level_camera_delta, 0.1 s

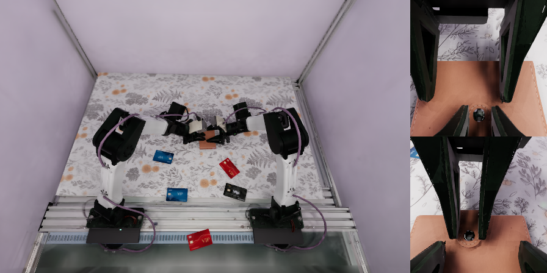R 52 822 475, -90 44 -3, -5 -2 100, 59. L 23 822 464, 81 59 4, 6 -1 -100, 19. Camera 850, 4 87 49, 100 -4 0

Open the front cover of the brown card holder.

R496512493496498501499 L500500500500500500497
